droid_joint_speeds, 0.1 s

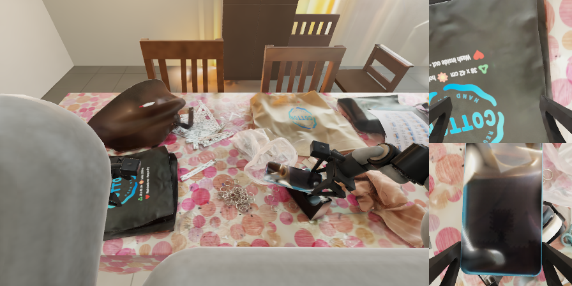R joints 22 69 17 -138 9 35 -67, 415 -230 142, 13 49 -86, 96 -29 -2, 77. L joints -33 79 -55 -99 4 -2 -53, 403 335 109, 0 -31 -95, -100 0 0, 88. Torso joints 697. Base. Camera 64 61 657, 70 0 -71, 1 -100 0

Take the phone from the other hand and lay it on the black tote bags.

[-0.49, -0.11, -0.79, -0.01, -0.30, 0.04, 0.03, 0.40, -0.01, -0.07, -0.01, -0.16, 0.23, 0.00, -0.01, 0.00, 0.000, 0.000, 0.000, 0.00]
